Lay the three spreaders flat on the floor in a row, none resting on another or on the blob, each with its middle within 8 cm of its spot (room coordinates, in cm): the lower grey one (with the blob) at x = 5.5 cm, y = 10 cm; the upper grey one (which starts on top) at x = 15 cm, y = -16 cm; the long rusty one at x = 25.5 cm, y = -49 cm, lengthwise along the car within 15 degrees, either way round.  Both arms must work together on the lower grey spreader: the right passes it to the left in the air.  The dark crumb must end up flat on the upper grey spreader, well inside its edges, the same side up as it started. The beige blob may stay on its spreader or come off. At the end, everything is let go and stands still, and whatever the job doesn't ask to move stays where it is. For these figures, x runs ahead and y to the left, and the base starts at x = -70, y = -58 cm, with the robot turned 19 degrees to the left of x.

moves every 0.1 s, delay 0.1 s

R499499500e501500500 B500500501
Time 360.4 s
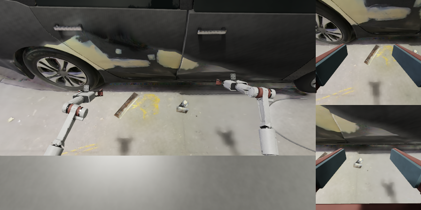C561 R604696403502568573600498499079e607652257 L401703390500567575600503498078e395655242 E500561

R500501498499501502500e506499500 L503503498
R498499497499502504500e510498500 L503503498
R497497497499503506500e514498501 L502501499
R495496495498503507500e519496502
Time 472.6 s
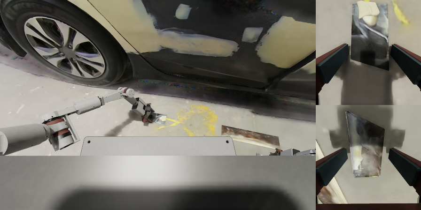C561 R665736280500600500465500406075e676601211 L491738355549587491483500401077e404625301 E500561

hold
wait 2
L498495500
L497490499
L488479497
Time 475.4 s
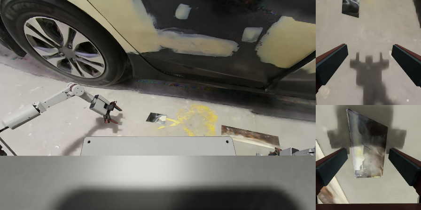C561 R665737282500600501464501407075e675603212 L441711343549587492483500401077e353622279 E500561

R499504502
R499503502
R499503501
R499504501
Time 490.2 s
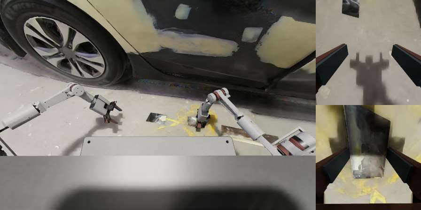C561 R566739346500600500483500402068e614640275 L441711343549587492483500401077e353622279 E500561

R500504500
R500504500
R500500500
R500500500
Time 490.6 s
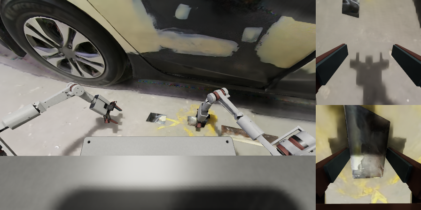C561 R566739347500600501483501402067e613640275 L441711343549587492483500401077e353622279 E500561

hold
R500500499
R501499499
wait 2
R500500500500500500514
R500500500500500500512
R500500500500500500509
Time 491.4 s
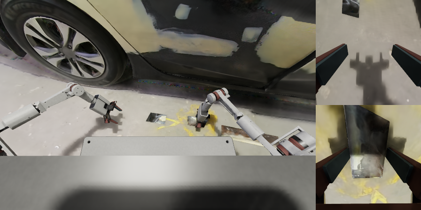C561 R566739347500600501483501401075e613640275 L441711343549587492483500401077e353622279 E500561

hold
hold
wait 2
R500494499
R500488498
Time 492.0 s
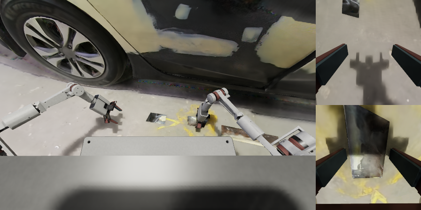C561 R566738346500600501483501401076e615640275 L441711343549587492483500401077e353622279 E500561

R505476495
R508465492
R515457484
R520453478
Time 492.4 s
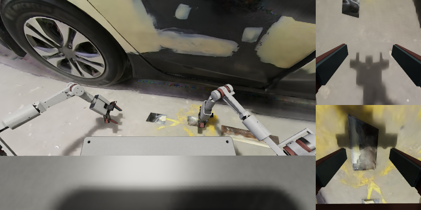C561 R569724342500600500483500401076e622639272 L441711343549587492483500401077e353622279 E500561

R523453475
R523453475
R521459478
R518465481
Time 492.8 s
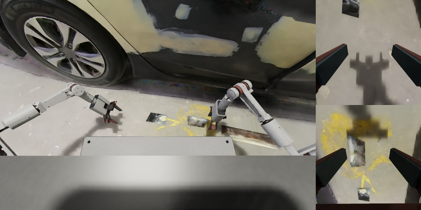C561 R578705331500600500483500401076e633637266 L441711343549587492483500401077e353622279 E500561

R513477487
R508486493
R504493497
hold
